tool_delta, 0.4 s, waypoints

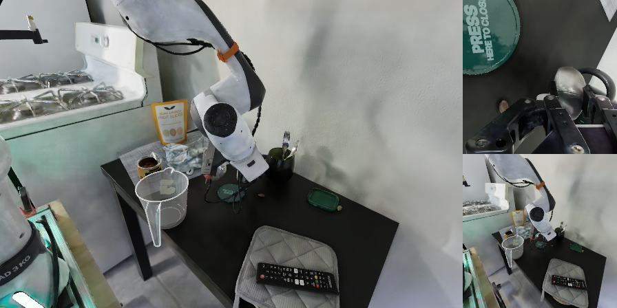R 85 441 610, 29 77 57, 18 -63 76, 29. Camera 513, 2 53 85, 100 -3 0

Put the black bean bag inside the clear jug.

R566504357535518458471
